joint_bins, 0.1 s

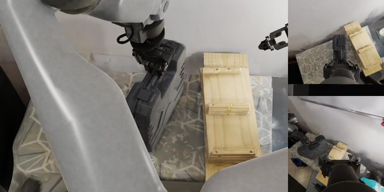R joints 17 14 -36 138 155 -34 79, 412 -206 359, 53 10 -84, 15 -99 -2, 89. L joints -60 -84 121 -86 -135 38 1, 519 39 215, 13 -12 -98, -69 -72 0, 23. Camera -49 230 994, 54 -15 -83, -31 -95 -4

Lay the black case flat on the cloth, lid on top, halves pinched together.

128 128 128 128 128 128 128 255 118 136 129 111 148 116 131 0
